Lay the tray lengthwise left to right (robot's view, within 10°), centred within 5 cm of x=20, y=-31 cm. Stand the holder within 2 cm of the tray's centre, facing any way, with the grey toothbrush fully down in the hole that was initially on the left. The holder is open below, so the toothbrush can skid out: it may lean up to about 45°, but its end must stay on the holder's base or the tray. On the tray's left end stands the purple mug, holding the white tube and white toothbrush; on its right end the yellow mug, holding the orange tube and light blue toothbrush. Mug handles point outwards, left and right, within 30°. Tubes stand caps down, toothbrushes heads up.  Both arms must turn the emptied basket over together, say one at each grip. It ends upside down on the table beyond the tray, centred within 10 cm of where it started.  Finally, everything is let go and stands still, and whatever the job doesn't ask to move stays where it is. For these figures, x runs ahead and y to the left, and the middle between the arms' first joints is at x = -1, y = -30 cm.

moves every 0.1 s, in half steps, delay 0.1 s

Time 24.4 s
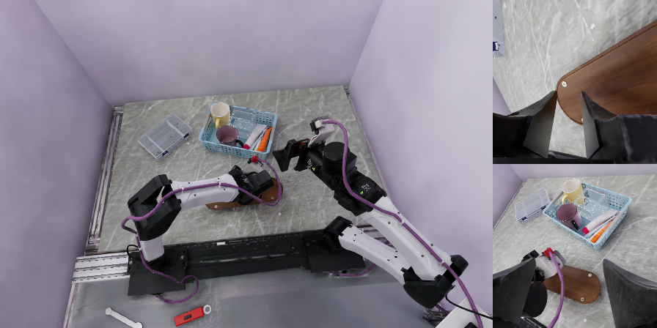C563 R528662348450526582585531542089 L477716342475572564575557466034

L492474534503462446500
L488476533503460446500
L488478531503462448500
L488480529503462448500
L486478529505468452500
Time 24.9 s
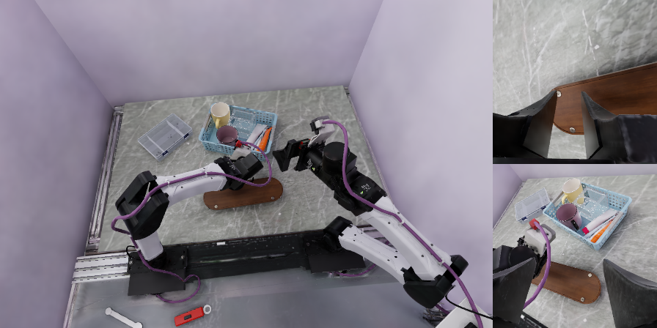C563 R528662348450526582585531542089 L476715349482578560593534484034

L484476531505470456500
L479470549504478464500
L476464567502482472500
L477458583503486478500
L482448595505490480500
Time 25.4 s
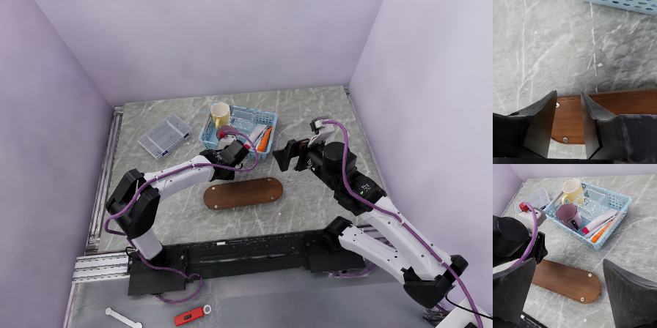C563 R528662348450526582585531542089 L472715356488582556599515499034

L490452594507494484500
L488464591505496490500
L484468589505496492500
L484464593505496492500
L484468569504496494500
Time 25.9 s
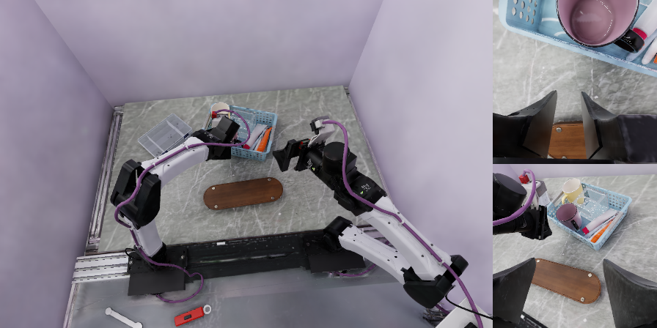C563 R528662348450526582585531542089 L471709373492581558600507505034

L482468561504496494500
L483470551502496496500
L483470551502496496500
L479472549502494496500
L478478537
